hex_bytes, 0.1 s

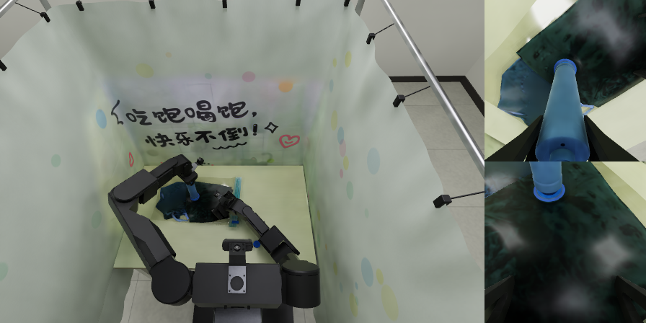R -155 1315 620, -60 68 41, 55 -2 83, 99. L -296 1178 685, 0 100 0, 71 0 -70, 40. Camera 1358, -2 83 56, 100 2 0

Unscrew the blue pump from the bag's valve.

80080080080080080001F7FF8037F98047F975AFFF
